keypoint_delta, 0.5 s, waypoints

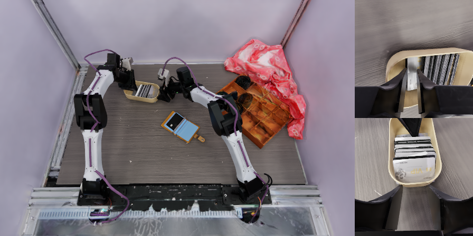R -105 926 667, -89 40 24, 26 2 96, 50. L -251 938 714, 38 82 43, 93 -32 -19, 19. Camera 966, -1 87 49, 100 2 0

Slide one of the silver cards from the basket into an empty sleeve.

L486495501527481494540489491
